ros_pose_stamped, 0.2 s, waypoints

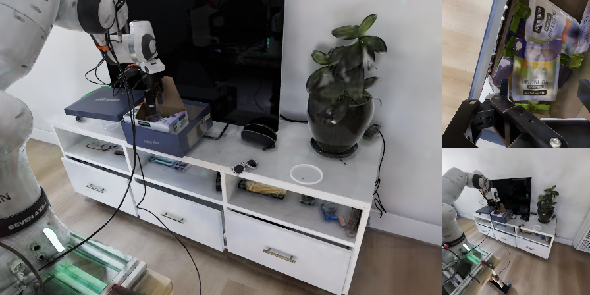R 691 214 176, 0 0 -100, 94 33 0, 77. Camera -187 -624 700, 72 44 -54, 48 -87 -7
pose: {position: {x: 0.6910, y: 0.2140, z: 0.1760}, orientation: {x: 0.577, y: 0.817, z: -0.001, w: 0.002}}
gripper: {position: 0.0769}

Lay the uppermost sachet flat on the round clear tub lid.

pose: {position: {x: 0.6912, y: 0.2161, z: 0.1515}, orientation: {x: 0.577, y: 0.817, z: 0.000, w: 0.002}}
gripper: {position: 0.0775}
